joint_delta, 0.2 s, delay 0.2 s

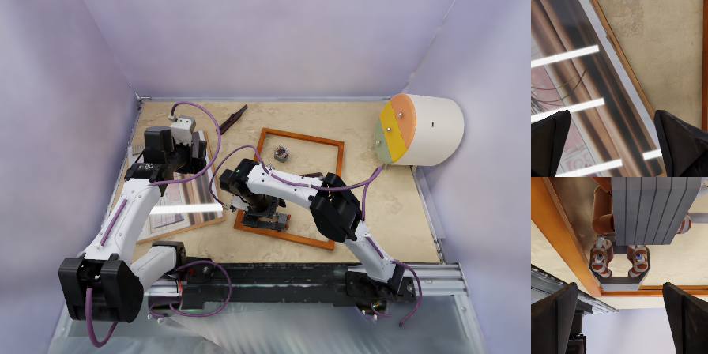R joints 65 136 113 -83 6 -17, 179 9 56, -3 -29 -96, 99 -14 1, 78. L joints 2 59 43 -24 7 5, 302 299 167, 75 -9 -65, -12 -99 0, 78. Camera -118 30 856, 48 4 -88, 9 -100 0

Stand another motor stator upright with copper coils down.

R500517485523500500501 L500500500500500500501
